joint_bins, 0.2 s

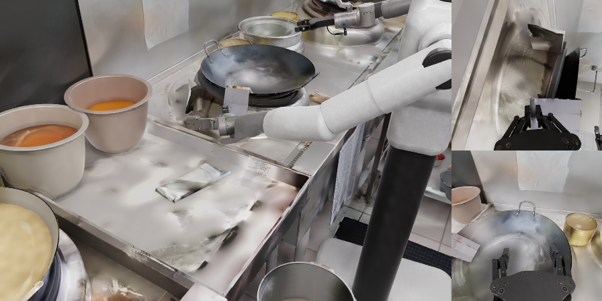R joints 101 102 -127 -98 82 -10 11, 489 -480 346, 95 18 -24, 18 -98 -2, 70. L joints -51 3 55 -25 -120 38 -5, 618 -56 126, 47 -79 -40, 23 -32 92, 9. Camera 69 1132 875, 34 -75 -56, -91 -42 0

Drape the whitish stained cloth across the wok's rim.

128 128 128 128 128 128 128 249 128 128 128 128 128 128 128 86
